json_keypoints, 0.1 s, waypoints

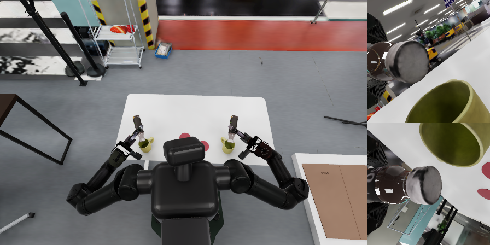R 420 -337 165, 78 56 -27, -11 56 82, 49. L 464 288 163, 87 -45 -20, 10 55 -83, 49. Camera -179 -10 1342, 49 0 -87, -5 -100 -2
{"right": {"points": [326.0, -404.6, 197.6, 423.6, -356.4, 136.3, 415.7, -317.8, 193.4]}, "left": {"points": [359.7, 342.4, 186.7, 467.6, 307.3, 134.6, 460.9, 269.6, 191.9]}}

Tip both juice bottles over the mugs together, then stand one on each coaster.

{"right": {"points": [326.4, -404.5, 199.5, 422.1, -344.5, 156.8, 418.9, -329.8, 178.2]}, "left": {"points": [361.7, 341.3, 190.0, 467.7, 294.3, 156.2, 464.9, 279.6, 178.7]}}
